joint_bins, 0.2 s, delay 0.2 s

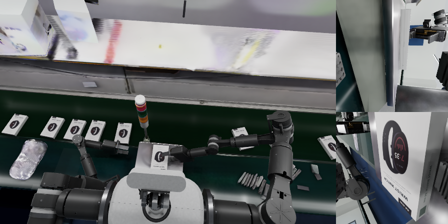R joints -9 71 -29 -101 93 5 71, 330 -20 159, 0 84 -54, -1 -54 -84, 80. L joints -97 -106 62 -106 -69 125 -8, 370 246 111, -4 -98 -17, -4 -17 98, 80. Camera -94 -28 1303, 55 2 -84, 7 -100 2

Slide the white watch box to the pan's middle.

128 128 128 128 128 128 128 255 130 128 129 128 124 126 127 255
